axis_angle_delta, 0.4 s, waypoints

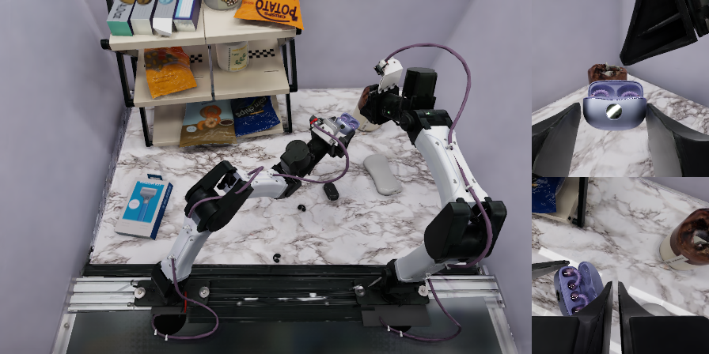R 446 -237 264, 78 39 -48, 44 -90 -1, 5. L 411 -177 225, 66 -70 29, -72 -69 -2, 63. Camera -184 54 959, 50 -1 -86, -1 -100 1

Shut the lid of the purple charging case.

right position: 0.6 1.0 -1.3; rotation: -0.01 0.15 0.99 2.6; gripper: 0.3
left position: 0.5 0.8 2.1; rotation: -0.77 -0.12 -0.62 3.5; gripper: 2.2
